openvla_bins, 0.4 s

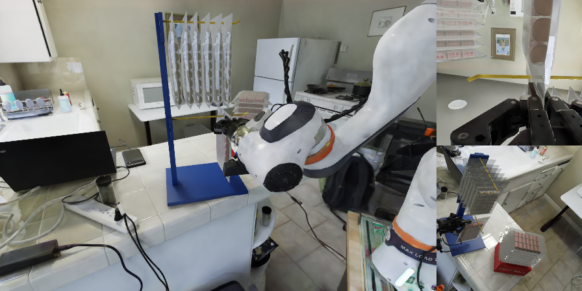R 31 -82 668, -25 -41 88, -97 10 -23, 5. Camera 466, 0 -91 -42

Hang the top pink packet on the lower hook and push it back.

93 132 120 128 128 128 0
